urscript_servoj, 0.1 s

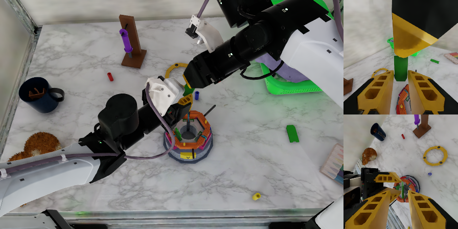R joints 32 102 101 -62 -28 -3, 324 -22 231, 11 61 -78, 66 -64 -40, 32. L joints -41 84 34 41 5 6, 312 -2 188, 66 -73 -16, -75 -66 -8, 25. Camera -4 8 696, 45 4 -89, -1 -100 -5
servoj([0.5513, 1.7774, 1.7669, -1.0819, -0.4920, -0.0484]) # right
rq_move(168) # right
servoj([-0.7226, 1.4658, 0.5931, 0.7175, 0.0956, 0.1090]) # left
rq_move(187) # left

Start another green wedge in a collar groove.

servoj([0.5562, 1.7820, 1.7354, -1.0459, -0.4683, -0.0226]) # right
rq_move(255) # left
